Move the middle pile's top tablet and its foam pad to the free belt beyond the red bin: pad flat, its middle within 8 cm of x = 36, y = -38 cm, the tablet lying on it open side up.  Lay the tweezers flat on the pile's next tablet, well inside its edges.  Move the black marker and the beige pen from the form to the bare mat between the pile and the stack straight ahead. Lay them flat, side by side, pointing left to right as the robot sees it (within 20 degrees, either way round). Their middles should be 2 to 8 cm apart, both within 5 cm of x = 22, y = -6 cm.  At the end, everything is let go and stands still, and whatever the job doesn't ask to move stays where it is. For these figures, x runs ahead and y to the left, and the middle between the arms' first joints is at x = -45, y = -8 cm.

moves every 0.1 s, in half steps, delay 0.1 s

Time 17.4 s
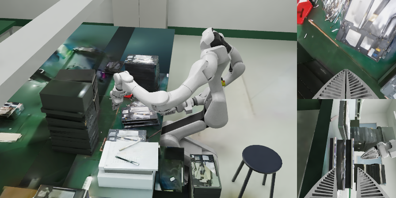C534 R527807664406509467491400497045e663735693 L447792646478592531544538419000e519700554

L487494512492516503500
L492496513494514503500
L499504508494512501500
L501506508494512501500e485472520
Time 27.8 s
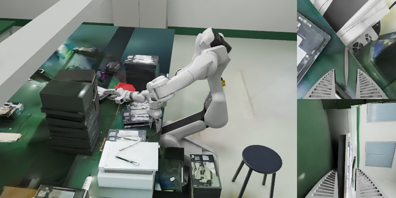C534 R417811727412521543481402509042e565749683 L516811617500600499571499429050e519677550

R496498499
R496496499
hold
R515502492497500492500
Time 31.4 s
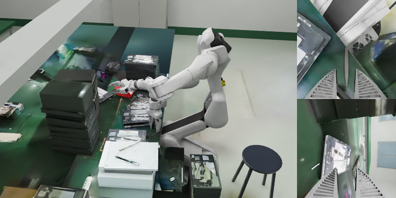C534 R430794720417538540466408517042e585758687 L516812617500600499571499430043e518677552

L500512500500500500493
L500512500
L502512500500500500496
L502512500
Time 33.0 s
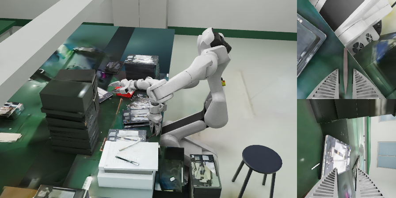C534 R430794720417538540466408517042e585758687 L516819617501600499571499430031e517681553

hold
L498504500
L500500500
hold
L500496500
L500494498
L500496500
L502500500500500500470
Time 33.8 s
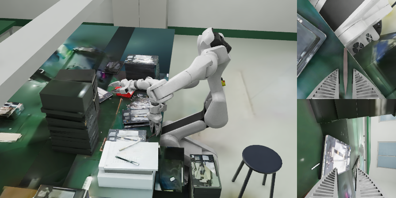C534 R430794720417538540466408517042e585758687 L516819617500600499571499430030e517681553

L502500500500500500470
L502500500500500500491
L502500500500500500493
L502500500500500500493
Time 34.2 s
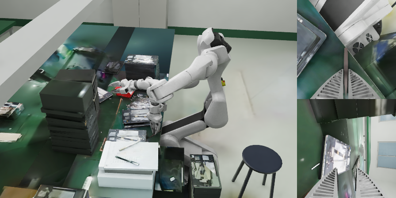C534 R430794720417538540466408517042e588759688 L516819617500600499571499430008e518680553

L502500500500500500493
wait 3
R528490496503496504500 L498472502
R554482495503492508500 L499444504500502498493
R568484495501490508500 L489432512501506496493
R568488493501490506500 L487432520501508494493
R567488491501490504500 L478442531501514494493
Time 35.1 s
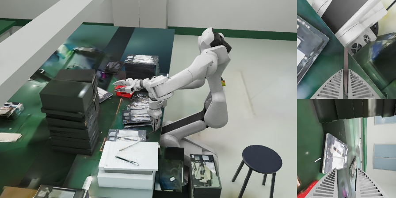C534 R442789720413532537471405514042e601761691 L516807619504600499569497428008e518674552

R567486491500490502500 L469452541501518494493
R570484492500490502500 L464466549500522500493
R570486494500490500500 L461476552501522508493e475466556
R569486501500492500500 L461482554502520512493e476466558
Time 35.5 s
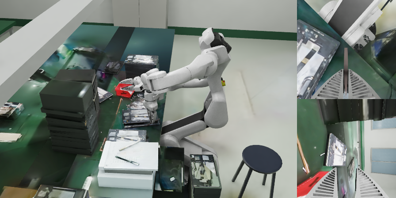C534 R455785718410531531472405512042e617761697 L510800627504600499558497419008e515668558

R569486501500492500500 L453482557502520514493
R568484499500490498500 L455488557501518510493
R568482499500490498500 L453490555501516506493
R568484497500492498500 L455494553498514502493
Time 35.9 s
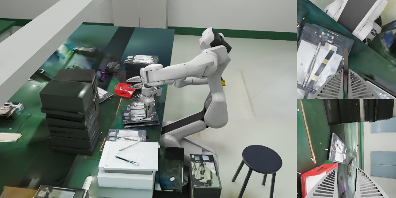C534 R469781719409531526471405511042e631757703 L501797638497600500548501412008e511664569

R568484497502492498500 L459498554498512498493e484488563
R568482497501490496500 L465514551499510496493e485496567
R568482497501490496500 L458522550501512496493
R560486496501492496500 L473536536499508496493
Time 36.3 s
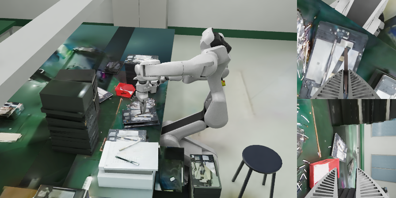C534 R482777719408532522469405509042e645751709 L492799648498600499541500409008e509665580

R552488495501492496500 L487548524499504496493
R529492494501494496500 L496544515
R509498493 L499534506e495510525
R499498496 L501518504500502498514e498500518
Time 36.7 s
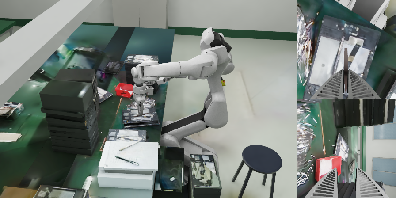C534 R489776719408534520466406507042e652745712 L491808651500600499540499408002e507669586

R497496496 L499502506500502500519
R497496496e503500492 L498498502500500500516
R497496496e503500492
hold
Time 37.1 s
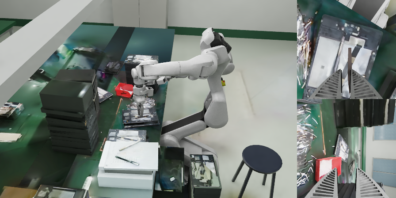C534 R489776719408534519466406507042e652745712 L490808651500600499539499408019e507669587

hold
hold
L500490500
L500482500
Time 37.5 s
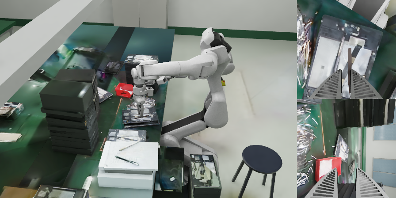C534 R489775719408534519466406507042e652745711 L490807651501600499539499408020e507668587

L500468502500500500512
L498460502502500500512
L496462503502500500507
L500478502e505472505
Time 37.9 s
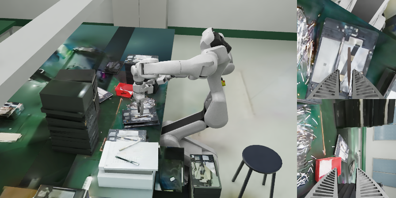C534 R489775719408534519466406507042e652745711 L490801651501600499540499408031e508665586

L502482502500502500515e505472509
L497478505500502502515
L499480506500502502508
L503484504
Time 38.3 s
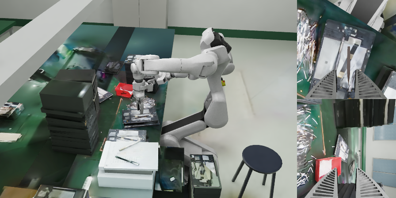C534 R489775719408534519466406507042e652745711 L490798651501600499539499408045e509661587

L502486502
L500486502
L500488502e505478507
L500488502e507476509
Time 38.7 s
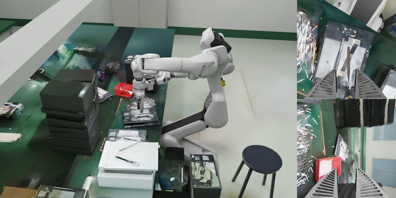C534 R489775719408534519466406507042e652745711 L491796651501600498540498408045e509659587

L497488505
L499494504
L503498504
L503500504
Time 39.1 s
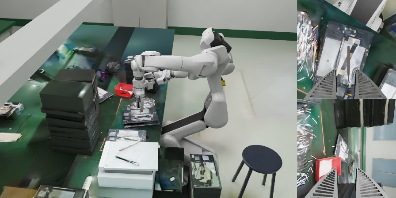C534 R489775719408534519466406507042e652745711 L490794651500600499539499408045e510656586

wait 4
L498494472497486496500
L494486444495472495500
L484482428494466497500
L484482426494466497500
L484482426491466495500
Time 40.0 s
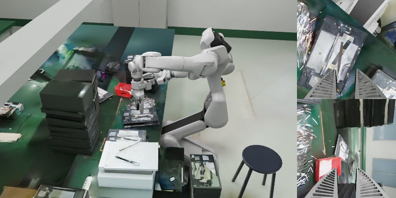C534 R489775719408534519466406507042e652745711 L489792640505600496557494418045e511654581

L484482428491464495500e512480472
L482482428494464497505e514478472
L476478431494464501505
L478478430494464501500
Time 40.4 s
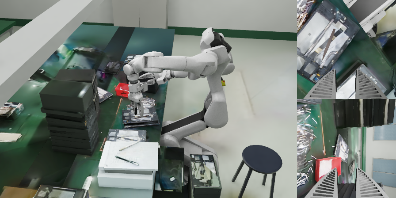C534 R489775719408534519466406507042e652745711 L487788625510599492575488434048e514651574

L486480429494464499500
L488482427494462497500
L488482427494462499500
L484482428494462501500e519482473
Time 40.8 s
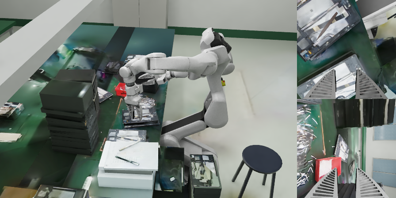C534 R489775719408534519466406507042e652745711 L485785611513599491588484456048e517649567

L486480429494462499500e519480475
L478476430494462503500
L484480428496460503500
L488482429496460503500
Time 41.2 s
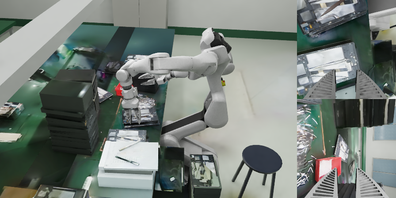C534 R489775719408534519466406507042e652745711 L484782598516598491597482481048e521647561

L486482427496458503500
L486482427496458503500
L486482427497460505500e524488472
L488482429497460505500e526488472
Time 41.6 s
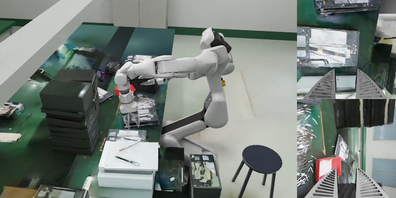C534 R489775719408534519466406507042e652745711 L483780583518598494598483509048e525647554

L480478430497460506500
L486482427497460506500
L490484427497460506500
L490484427499460506500
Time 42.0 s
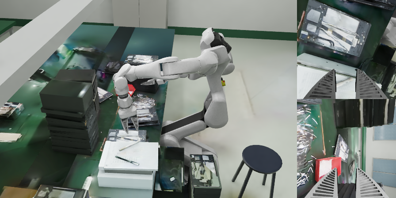C534 R489775719408534519466406507042e652745711 L481776570515599496593487535048e531646547

L490486427499460506500
L490488427501462506500
L490488427501462506500
L490488427501462506500
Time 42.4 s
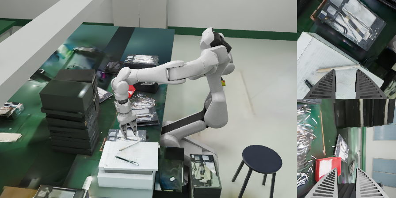C534 R489775719408534519466406507042e652745711 L479774556512599499581491558048e536648541

L492490426499462506500e522500483
L492492426501462506500e520500485
L484486426501464506500
L492492455501478504500
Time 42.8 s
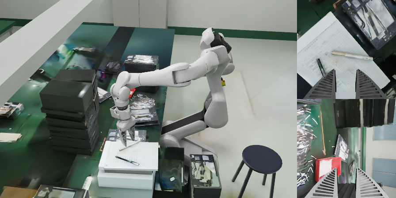C534 R489775719408534519466406507042e652745711 L477772541508600502565493576048e541649537

L499498462500480502500
L498500456501478504500
L497500452501478504500
L498500472500486502500e501492504
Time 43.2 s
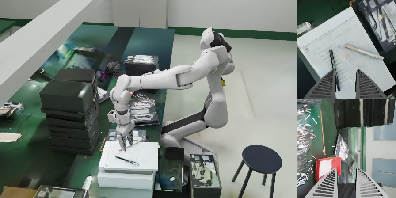C534 R489775719408534519466406507042e652745711 L476772534505600504554494584048e542650535

L499504478500488500500e495490509
L489498475499492504500
L495504476498492502500
L498508482500492502500
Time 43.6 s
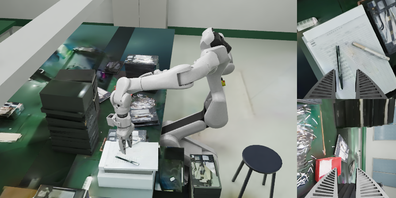C534 R489775719408534519466406507042e652745711 L476773530504600504549495587048e542650536

L500508484500492500500
L502506486500492500500e495496505
L500506486500494500500
L492500485500496502500
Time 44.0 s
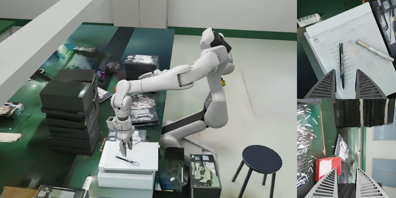C534 R489775719408534519466406507042e652745711 L476775527504600504545495589048e542650536

L496502488500494502500
L501502494
L503502495
L502500498
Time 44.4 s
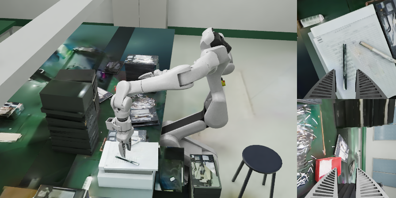C534 R489775719408534519466406507042e652745711 L475775526503600504543495590048e542650536

hold
L503500495
L503500495
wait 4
L502522498498500500491
L502544498496500503491
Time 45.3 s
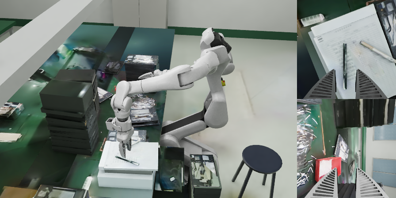C534 R489775719408534519466406507042e652745711 L475776525502600503543496590044e542651535

L506552503496500501484
L507548507498500500490
L507540505
L505532505e487504508
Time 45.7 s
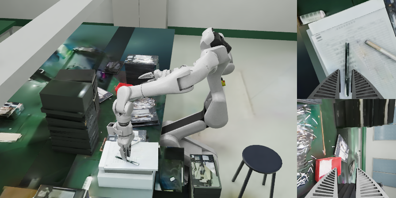C534 R489775719408534519466406507042e652745711 L476785525502600501542498591027e541654534

L501520506e486498512
L488504500
L490500503500500502473
L496502503500500500473
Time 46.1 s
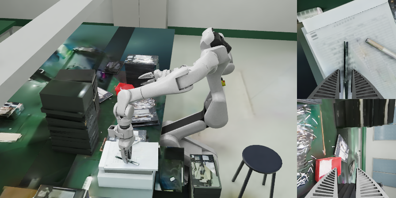C534 R489775719408534519466406507042e652745711 L477788525502600502542498591008e540655535

L496500503500500500492
L496500503500500500493
L496500503502502500493
L498492502
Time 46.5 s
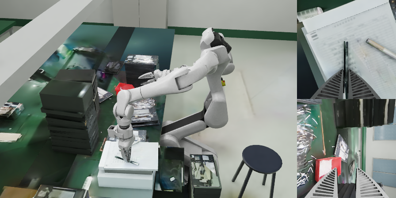C534 R489775719408534519466406507042e652745711 L476788526502600502542497591008e540654536

L498484500
L496464503
L500452502
L496444503
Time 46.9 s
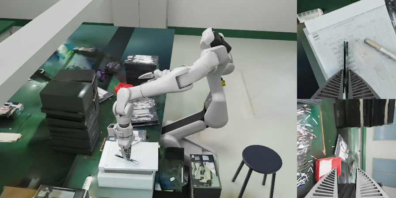C534 R489775719408534519466406507042e652745711 L477782525503600502542497591008e541652536

L494444503
L494464503
L496486503
hold
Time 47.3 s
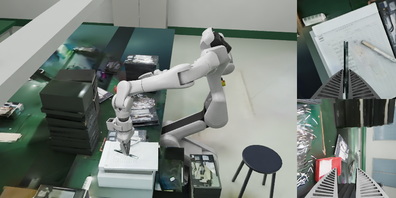C534 R489775719408534519466406507042e652745711 L476775526502600502542497591008e542649536

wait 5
L492498529500506500493
L484498559502514498493
L481502569504518497493
L481504569504518497493
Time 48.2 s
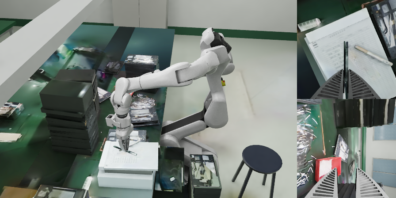C534 R489775719408534519466406507042e652745711 L473774534503600503549496587008e539647539

L480504573504518497493
L480506571502518498493
L482508571502518498493
L480508571502520498493
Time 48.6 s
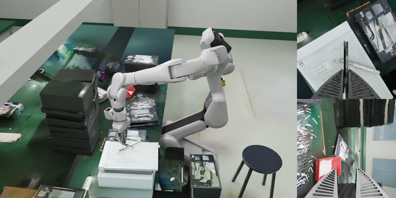C534 R489775719408534519466406507042e652745711 L469774548504600504559494580008e533646545

L479508569502520500493
L482510571502518500493
L480510571502518500493
L480512571502520500493
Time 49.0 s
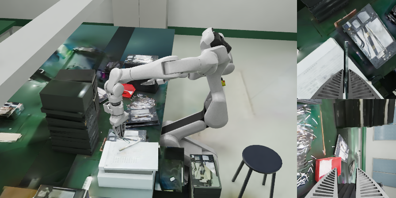C534 R489775719408534519466406507042e652745711 L464775562505600504569494572008e528645552

L480512571502520502493
L480514571502520502493
L480514571500520502493
L480516571501520504493
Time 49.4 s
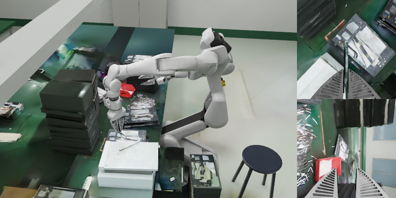C534 R489775719408534519466406507042e652745711 L460777576505600504579494561008e523646558

L477516570501520506493
L488514546502512502493
L488514548502512502493
L480516561501516506493
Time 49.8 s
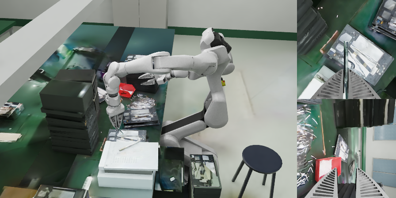C534 R489775719408534519466406507042e652745711 L457779587502600504585496553008e519647564

L475520570499520508493
L482524571501520506493
L482526571501520508493e481522523
L477526568499520510493e483524521
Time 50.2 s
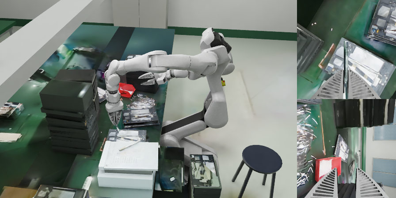C534 R489775719408534519466406507042e652745711 L451782601496600504592502540008e516649570

L484532563497518508493
L482532563497518508493
L479530567499520510493
L475528566500520512493
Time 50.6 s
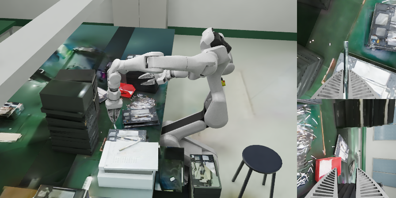C534 R489775719408534519466406507042e652745711 L447788613490599503596509528008e513652576

L475528566498518512493
L475528568497518510493
L475528568499518510493
L473528568499518510493e486534532
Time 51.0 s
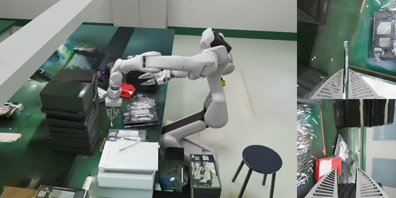C534 R489775719408534519466406507042e652745711 L442793626482598503597517515008e510657584

L473528568497516510493e487536536
L480534561497514508493
L478532562497514510493
L473528568499516510493
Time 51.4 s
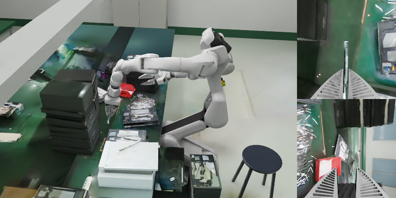C534 R489775719408534519466406507042e652745711 L436798638475597503597525504008e508663593

L473530568499516510493
L475532566499514510493
L477534566497514508493
L475536566497514508493
